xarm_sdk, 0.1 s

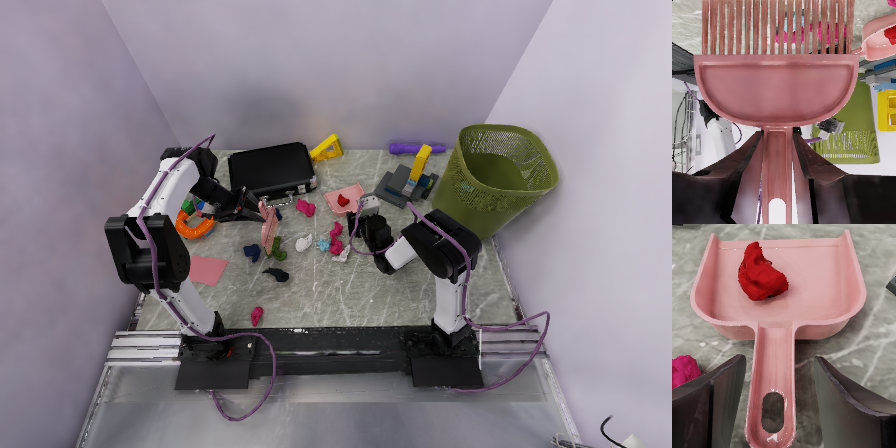R 405 -89 34, 92 30 -27, 31 -95 2, 52. L 308 193 189, -7 -58 -81, 99 -15 2, 22. Camera -122 7 858, 52 -3 -86, -2 -100 2
right.set_servo_cartesian([404.7, -89.3, 34.3, 176.1, -74.5, 22.0])
right.set_gripper_position(504)
left.set_servo_cartesian([308.4, 193.3, 189.3, 178.5, 36.0, 80.4])
left.set_gripper_position(213)

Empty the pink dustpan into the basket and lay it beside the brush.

right.set_servo_cartesian([408.6, -86.5, 37.0, 179.4, -75.4, 18.8])
right.set_gripper_position(502)
left.set_servo_cartesian([308.3, 193.3, 189.5, 178.4, 35.9, 80.2])
left.set_gripper_position(0)
